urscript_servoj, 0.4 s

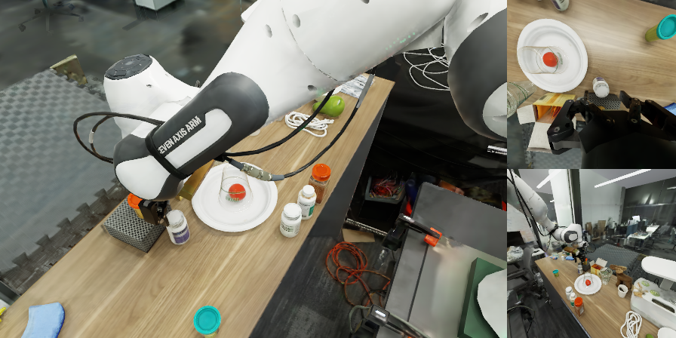R joints 27 43 -15 -96 15 136 -6, 656 161 117, -2 0 -100, -17 99 0, 70. Camera 295 430 723, 34 -56 -75, -86 -52 0
servoj([0.4728, 0.7581, -0.2673, -1.6669, 0.2560, 2.3739, -0.0996])
rq_move(39)

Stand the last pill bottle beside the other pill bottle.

servoj([0.4586, 0.8490, -0.2468, -1.6348, 0.2769, 2.4500, -0.1172])
rq_move(41)
